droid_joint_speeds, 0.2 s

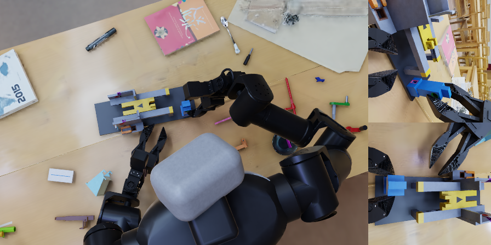R joints -9 -36 34 -125 22 54 70, 343 -85 75, 8 51 -86, 99 -15 0, 34. L joints 31 25 -21 -116 3 10 -10, 316 38 42, 69 -59 -42, -65 -76 0, 28. Camera 96 24 1403, 15 -6 -99, -35 -94 0

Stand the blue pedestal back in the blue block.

[0.01, 0.00, -0.01, 0.02, -0.01, -0.03, -0.01, 1.00, 0.00, 0.00, 0.00, 0.00, 0.00, 0.00, 0.00, 0.67]
